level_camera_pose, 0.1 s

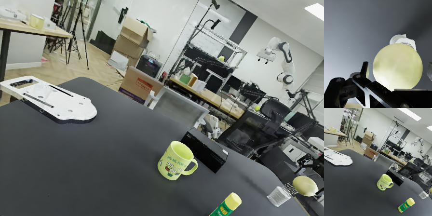R 756 199 464, -2 100 -1, -14 0 99, 85. Camera 355, 19 35 92, 88 -47 0
R689550366498600499486500599085

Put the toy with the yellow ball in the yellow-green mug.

R690553366500600500483500599085
